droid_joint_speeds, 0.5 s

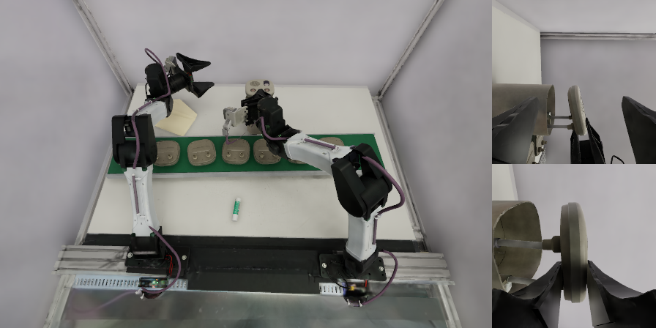R joints 40 114 80 24 15 -84, 505 5 220, 90 39 -18, 19 3 98, 23. L joints 4 138 103 37 50 -94, 616 197 211, 69 -73 -2, 3 0 100, 88. Camera -124 11 844, 50 3 -87, 5 -100 -1

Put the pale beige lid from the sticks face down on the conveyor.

[-0.01, 0.00, 0.03, 0.00, -0.01, 0.00, 0.87, 0.00, 0.00, 0.00, 0.00, 0.00, 0.00, 0.00]
